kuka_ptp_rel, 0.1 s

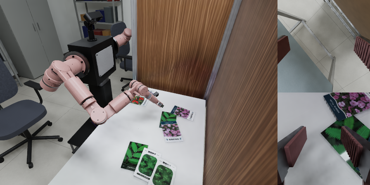R joints -39 69 49 -90 51 66 4, 481 -45 106, 38 56 -74, 82 -57 -1, 49. L joints -142 -36 87 -131 -94 135 -26, 358 502 325, 30 -2 -95, -66 -73 -19, 81. Camera 620 -878 775, -28 78 -56, 94 34 0

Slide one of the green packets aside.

R: PTP_REL {A1 -0.92, A2 0.13, A3 1.55, A4 2.95, A5 0.26, A6 -0.99, A7 -2.92}
R: GRIP(44.2)
